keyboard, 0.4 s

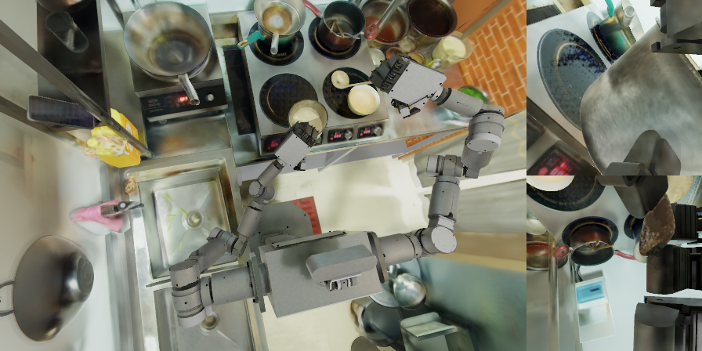R 450 626 462, 10 69 72, 73 45 -52, 0, tips -62 -83 120, -60 -94 119, -31 -91 90, -6 -90 63. L 248 891 363, 26 77 59, 19 -64 74, 0, tips -57 103 102, -55 108 108, -26 117 109, -11 105 31. Camera 1399, 10 97 21, 100 -10 0

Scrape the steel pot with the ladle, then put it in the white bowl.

L> a114 f40 s23 i1 q18 l3
